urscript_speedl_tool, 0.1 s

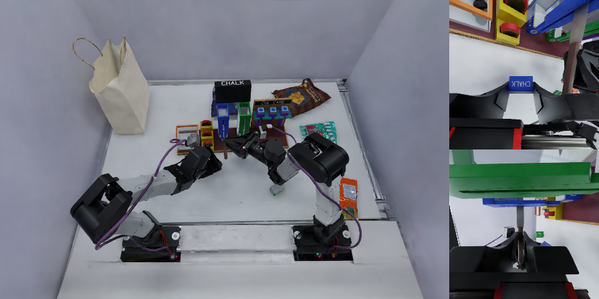R 8 816 501, -78 0 62, 0 100 -1, 12. L -49 883 430, 29 66 69, 84 -53 15, 50. Camera 954, 0 87 49, 100 0 0

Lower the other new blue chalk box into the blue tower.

speedl(in_tool([0.000, 0.000, 0.000, 0.00, 0.00, 0.00]), a=5) # right
rq_move(255) # right
speedl(in_tool([-0.003, 0.001, 0.008, 0.25, -0.35, -0.55]), a=5) # left
rq_move(140) # left
